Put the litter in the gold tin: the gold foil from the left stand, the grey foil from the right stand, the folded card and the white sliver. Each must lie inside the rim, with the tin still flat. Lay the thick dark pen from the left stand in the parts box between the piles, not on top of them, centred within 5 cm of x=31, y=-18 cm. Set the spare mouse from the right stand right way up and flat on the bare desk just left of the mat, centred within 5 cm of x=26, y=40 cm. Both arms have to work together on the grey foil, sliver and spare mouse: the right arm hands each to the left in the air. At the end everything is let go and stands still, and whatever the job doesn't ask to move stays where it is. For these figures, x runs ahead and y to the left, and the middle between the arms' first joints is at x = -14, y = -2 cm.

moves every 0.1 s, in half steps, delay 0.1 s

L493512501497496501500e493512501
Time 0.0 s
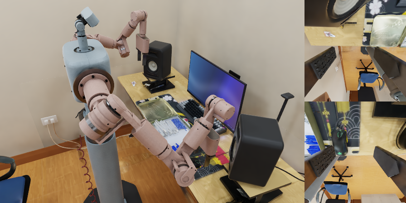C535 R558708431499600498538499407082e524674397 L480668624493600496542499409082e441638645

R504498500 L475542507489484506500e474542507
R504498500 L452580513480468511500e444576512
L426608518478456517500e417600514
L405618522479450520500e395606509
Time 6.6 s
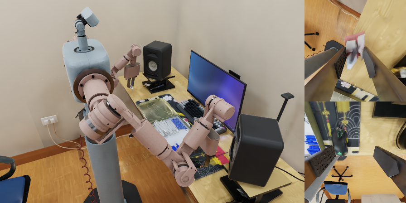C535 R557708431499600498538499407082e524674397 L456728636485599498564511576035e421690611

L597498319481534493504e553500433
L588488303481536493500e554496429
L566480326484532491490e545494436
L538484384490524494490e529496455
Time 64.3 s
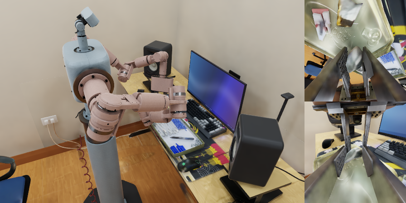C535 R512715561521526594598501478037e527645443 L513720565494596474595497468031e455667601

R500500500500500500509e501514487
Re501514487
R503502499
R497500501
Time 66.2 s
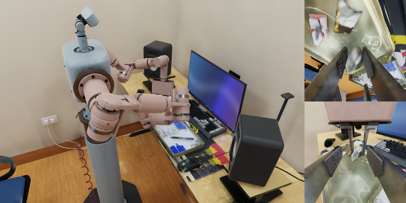C535 R511713555521526594598501478051e530645438 L517728567497599489597500474031e456667599

L516528504517498494490e505500483
L504506500
hold
hold
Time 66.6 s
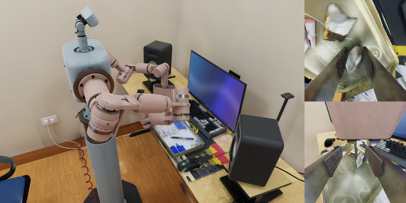C535 R511713555521526594598501478051e530645438 L520735568500600501597500477031e457667595

hold
L500502500500500500539
L500504500500500500539
L498504499500500500518
L500504500
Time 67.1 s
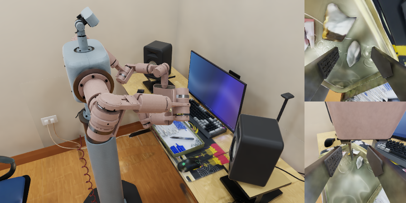C535 R511713554521526594598501478051e530645438 L520735567500600501597500476068e457668595

hold
hold
Le503494508
Le503492508
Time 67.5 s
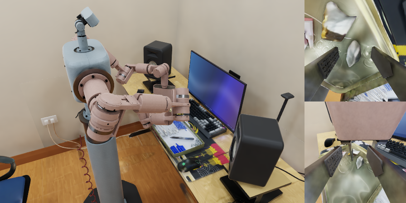C535 R511713554521526594598501478051e530645438 L520735567501600501597500476068e457668595

hold
hold
hold
L496484500495498502500e503492508
L491442501484496507500e510476523
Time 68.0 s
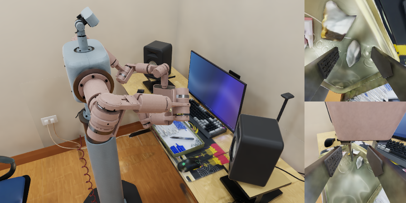C535 R511713554521526594598501478051e530645438 L520735567500600500597500476068e458666597

L487390501473496508500e515460538
L485356505467498508500e516450547
L484360507468502504500e512452546
L490400504478504500500e506466533
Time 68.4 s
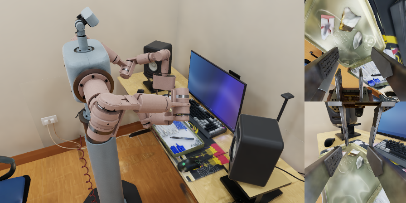C535 R511713554521526594598501478051e530645438 L516713567494598481598501478068e460660603

L497456503492502499500e503484514
L499490502
hold
hold
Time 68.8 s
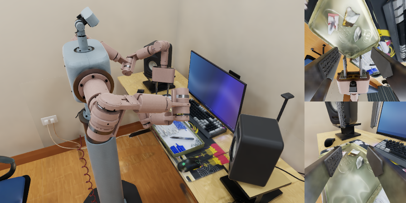C535 R511713554521526594598501478051e530645437 L516704568495597475597499477068e461656606

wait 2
R517506485500504500500e504502489
R565516444497514501500e522500457
R624528386493526501500e538492416
R669534333490538504500e549484379
R686530290491546505500e546478355
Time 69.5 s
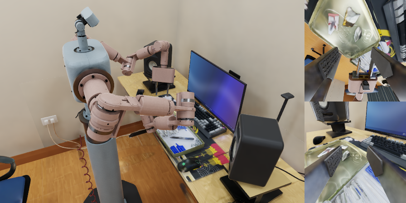C535 R527717539532529590594501466051e535644426 L515704568494597474597500477068e461656606

R678520266491550505500e535472344
R655510259492550503500e520468344
R624498278494544504500e505468358
R586496319495536502500e498472387
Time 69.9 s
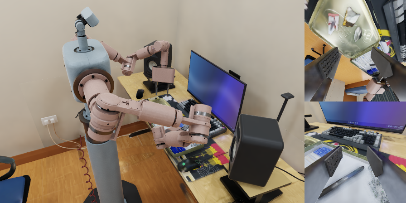C535 R561721493559536573577502436051e541639398 L515704568494597474597500477068e461656606

R550494386497524501500e495482431
R517498453499508502500e497492471
R504498491
hold
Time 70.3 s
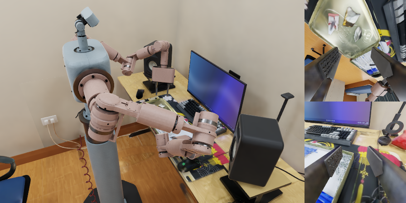C535 R570720473568538563568501426051e541636384 L515704568494597474597500477068e461656606

hold
hold
R544526427499520502500e492508471
R620564281496554505500e474512414
R593552317494544504500e479508429
